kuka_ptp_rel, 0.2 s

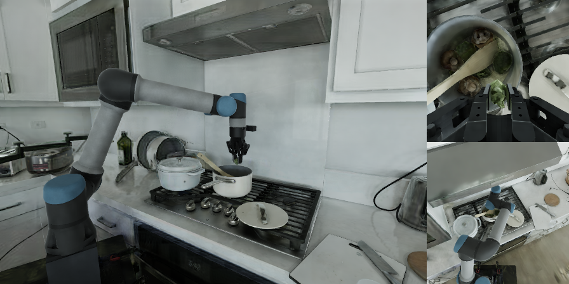R joints -201 -65 77 -102 -90 -26, 669 -111 231, 1 0 -100, 9 -100 0, 22. Camera 53 -831 475, 55 82 -17, 83 -56 -1

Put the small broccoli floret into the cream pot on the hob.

PTP_REL {A1 0.96, A2 -0.10, A3 0.77, A4 -0.67, A5 0.00, A6 0.97}
GRIP(21.9)
